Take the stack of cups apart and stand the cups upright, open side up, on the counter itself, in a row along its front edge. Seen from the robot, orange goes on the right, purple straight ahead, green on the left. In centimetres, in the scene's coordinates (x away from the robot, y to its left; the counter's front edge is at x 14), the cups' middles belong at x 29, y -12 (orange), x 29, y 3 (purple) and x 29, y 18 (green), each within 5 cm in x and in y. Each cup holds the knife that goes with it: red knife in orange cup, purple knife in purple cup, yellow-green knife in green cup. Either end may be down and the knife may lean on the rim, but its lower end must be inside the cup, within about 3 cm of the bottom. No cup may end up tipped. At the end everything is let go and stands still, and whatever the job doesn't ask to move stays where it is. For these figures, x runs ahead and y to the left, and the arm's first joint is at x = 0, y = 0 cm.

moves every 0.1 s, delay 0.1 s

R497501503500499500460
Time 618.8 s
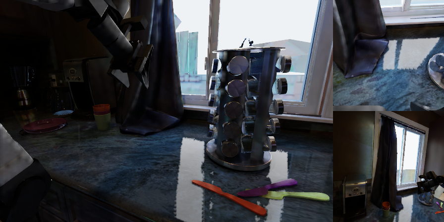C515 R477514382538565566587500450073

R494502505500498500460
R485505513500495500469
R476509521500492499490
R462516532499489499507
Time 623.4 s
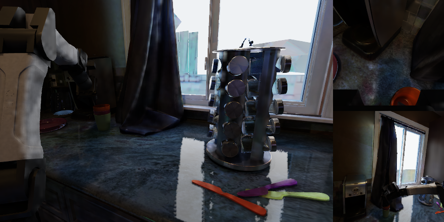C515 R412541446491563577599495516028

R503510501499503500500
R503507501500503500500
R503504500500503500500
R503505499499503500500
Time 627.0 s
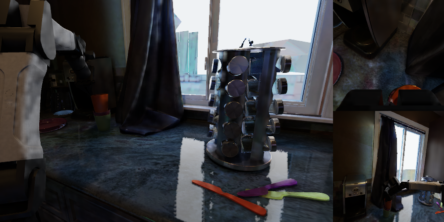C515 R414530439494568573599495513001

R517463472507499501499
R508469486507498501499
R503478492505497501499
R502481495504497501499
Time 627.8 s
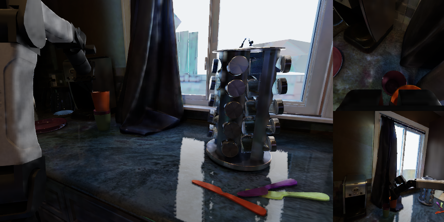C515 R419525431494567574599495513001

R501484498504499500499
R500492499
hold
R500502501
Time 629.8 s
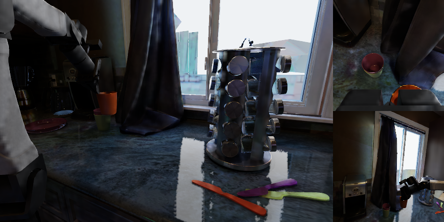C515 R436524410512565575599495489001

R565514447501533499499
R564514446502533499499
R563513446502532499499
R562513446502532499499
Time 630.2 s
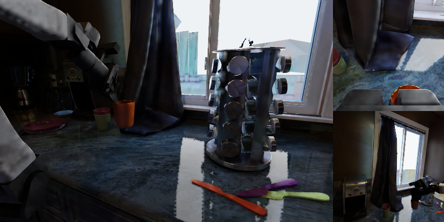C515 R457529393537565567590494457001

R562514446501531499499
R560515446501530499499
R556518449501528500499
R550520452500526500499
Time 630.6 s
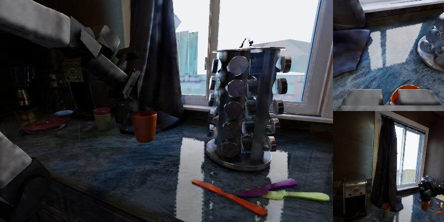C515 R479534375558564551570494429001

R534529465500518500499
R521538476500512500499
R507538487499506501499
R501534491498503502499
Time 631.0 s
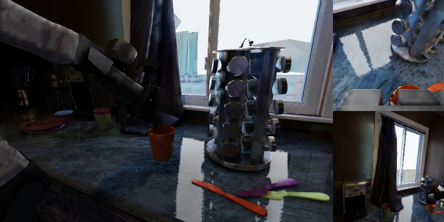C515 R491543365567562540555495416001

R499527496498502502499
R498524496498502502499
R498518496498502502499
R498512497498502502499
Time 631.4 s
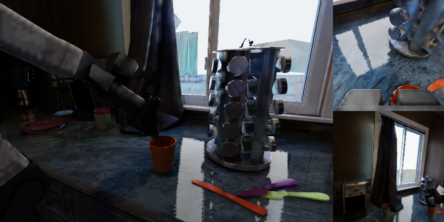C515 R491550364568562540554495416001

R499509498
R499508498
R499507498
R499507498
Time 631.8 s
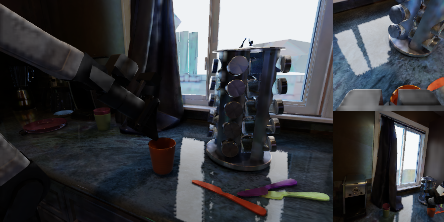C515 R491551364568562540554495416001

R499506497
R499504498
R500502499
hold
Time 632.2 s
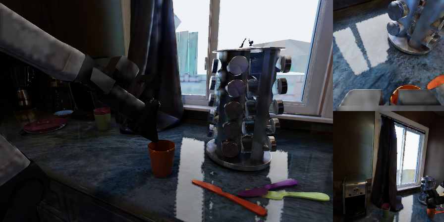C515 R491552363568563538552495415001

hold
hold
R500500500499499500527
R500500500499499500527
R500500500500499500521
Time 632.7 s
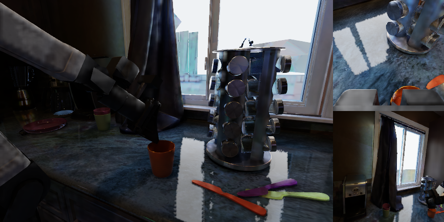C515 R491552363568563537552495415017

hold
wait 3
R501488504502499498500
R503476507504499497500
R502462510504499497500
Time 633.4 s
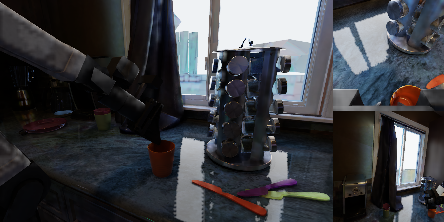C515 R491553363567564537552494415029

R503446514506498496500
R490448527507492495500
R473461534505486497500
R456478543501480500500
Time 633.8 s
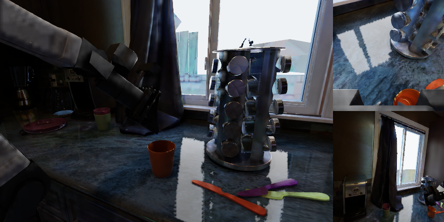C515 R487543368564564542559494419029

R450484548500478500500
R448484556502477499500
R448486557502477500500
R448487557502477500500
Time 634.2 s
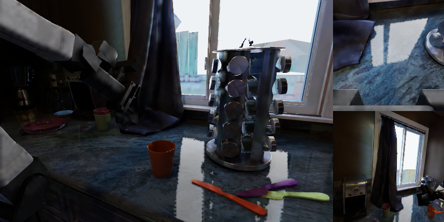C515 R470542381551566555577493436029

R448485559503476500500
R445485561503474500500
R444486561503474501500
R442486561503473501500
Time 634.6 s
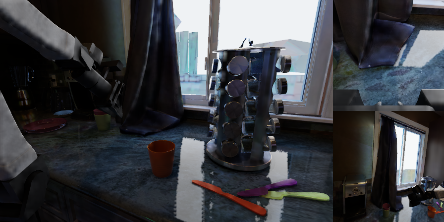C515 R453542399535567566591493459028

R441487561503472501500
R441487560502472501500
R441487558502472501500
R447488551502475501500
